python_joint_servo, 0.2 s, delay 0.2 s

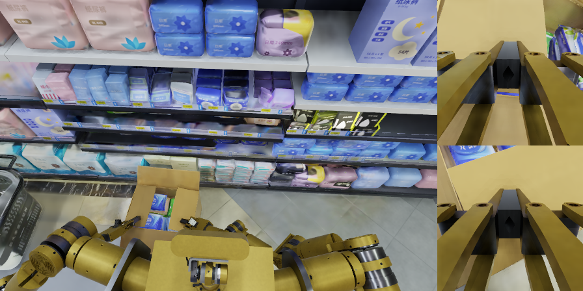R joints -81 110 63 -46 3 18 -24, 304 201 305, 36 65 -67, 87 -49 0, 0. L joints 123 55 -76 -89 -143 -1 81, 306 459 305, 65 -38 -66, -6 -89 46, 0. Camera -130 -27 1728, 56 4 -83, 6 -100 0
right.servo_j([-1.415, 1.928, 1.104, -0.795, 0.054, 0.322, -0.411])
right.gripper.move(0.000)
left.servo_j([2.154, 0.963, -1.321, -1.560, -2.503, -0.024, 1.408])
left.gripper.move(0.000)

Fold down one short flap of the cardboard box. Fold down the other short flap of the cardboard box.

right.servo_j([-1.388, 1.945, 1.115, -0.712, 0.052, 0.268, -0.409])
left.servo_j([2.135, 0.980, -1.315, -1.536, -2.495, -0.015, 1.411])
